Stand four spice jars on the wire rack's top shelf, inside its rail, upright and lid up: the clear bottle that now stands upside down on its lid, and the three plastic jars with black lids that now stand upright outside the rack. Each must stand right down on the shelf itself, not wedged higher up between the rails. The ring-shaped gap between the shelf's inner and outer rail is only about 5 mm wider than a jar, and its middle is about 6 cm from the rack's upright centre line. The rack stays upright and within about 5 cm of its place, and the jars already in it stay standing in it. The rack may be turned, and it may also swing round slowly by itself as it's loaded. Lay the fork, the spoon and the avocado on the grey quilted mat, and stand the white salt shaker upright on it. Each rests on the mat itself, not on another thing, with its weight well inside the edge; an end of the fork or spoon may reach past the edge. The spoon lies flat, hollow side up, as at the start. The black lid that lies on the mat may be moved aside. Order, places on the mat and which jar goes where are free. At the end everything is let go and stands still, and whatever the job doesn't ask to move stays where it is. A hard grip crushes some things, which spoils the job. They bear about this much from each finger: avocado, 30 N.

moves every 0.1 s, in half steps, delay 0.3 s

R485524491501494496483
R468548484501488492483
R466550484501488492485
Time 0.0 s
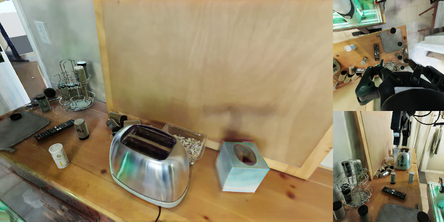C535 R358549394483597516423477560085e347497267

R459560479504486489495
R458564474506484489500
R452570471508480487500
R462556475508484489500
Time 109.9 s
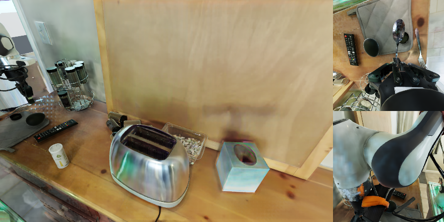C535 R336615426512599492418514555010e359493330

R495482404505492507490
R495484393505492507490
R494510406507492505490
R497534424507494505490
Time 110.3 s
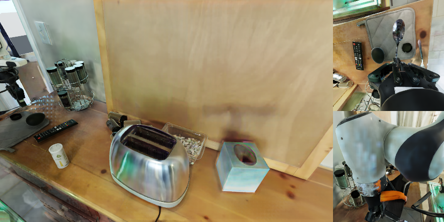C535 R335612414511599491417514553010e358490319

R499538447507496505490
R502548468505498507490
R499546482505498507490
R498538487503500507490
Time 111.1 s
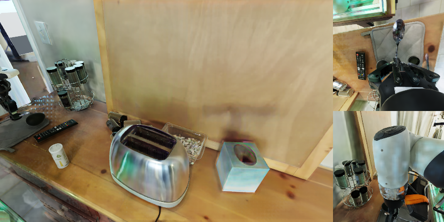C535 R335620404511599493415513551010e357489313

R501528496
R503526496
R505526497
R505526497
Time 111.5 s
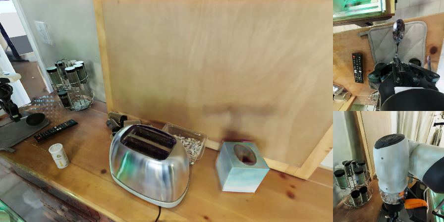C535 R334625403510599493415512551010e357489317

R505520497
R505514497
R504508499
R504506499
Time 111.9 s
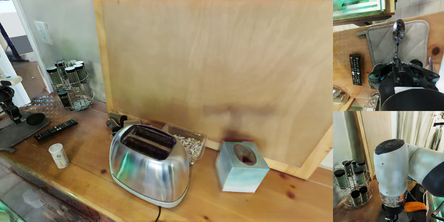C535 R334627403510599493415512551010e357490318

R505504497
R505502497
R507498497
R504496499
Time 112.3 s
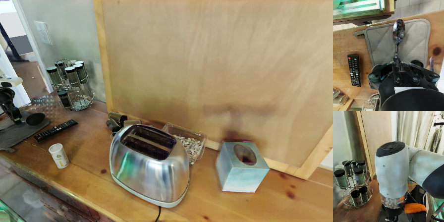C535 R334628403509599494415511551010e357490319

R504494499
R502494498
R500494498
R500496498
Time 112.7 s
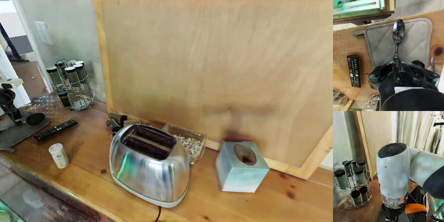C535 R335629403509599494415511551010e358490319

hold
hold
hold
hold
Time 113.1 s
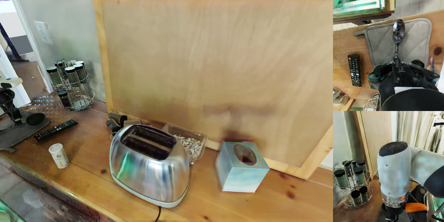C535 R335628403510599495415511551010e357490318

R500500500498500502514
R500500500498500502510
R500500500498500502510
hold
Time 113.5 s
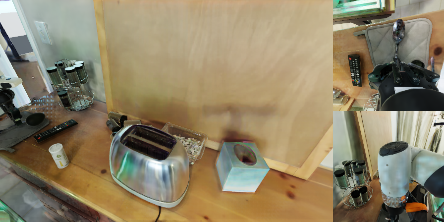C535 R335628403510599495415511551013e357490317

hold
hold
hold
hold
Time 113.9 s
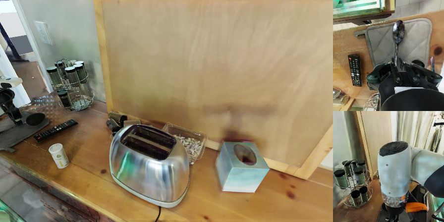C535 R335628403510599495415511551019e357490318

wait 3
R498474502
R497448504
R485428526502494502500
R473418548505490505500
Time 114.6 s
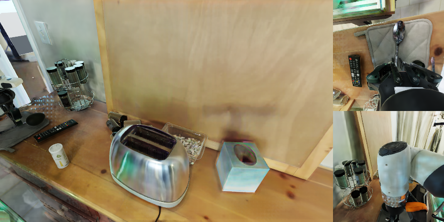C535 R335628403509599494415511551019e357489317

R460444566507486507500
R450474576506484509500
R448500574503484509500
R441518579501482508500
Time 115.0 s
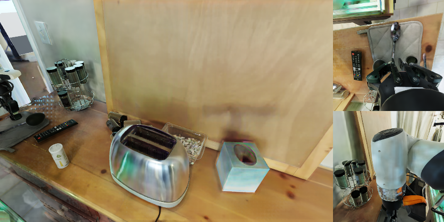C535 R332617410507600497412507547019e357489316

R436526586500482510500
R438528586503482509500
R438526588505482509500
R442524587507482507500
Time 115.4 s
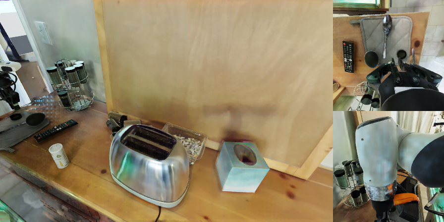C535 R326616418503600498409503541019e358491322

R447522580507484507500
R453520571507486505500
R464518555506490503500
R467518547506490501500
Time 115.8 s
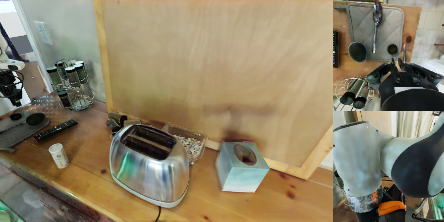C535 R320618429497600499406498534019e358494332

R470516541506492499500
R473514538506492499500
R473512536506492499500
R476512534506492499500
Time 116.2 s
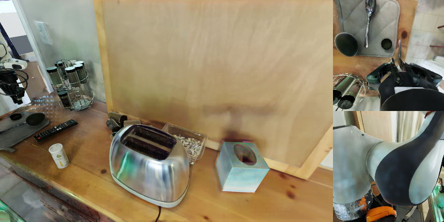C535 R316619435494600499405495530019e358497338

R478512533506494499500
R478514531506494499500
R479514527506494499500
R482512523507494497500
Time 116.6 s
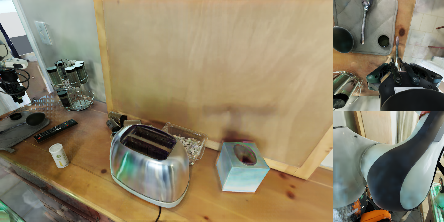C535 R314619438493600499404493528019e358498340

R484512520507496497500
R485510516505496497500
R487510514505498497500
R488510512505498497500
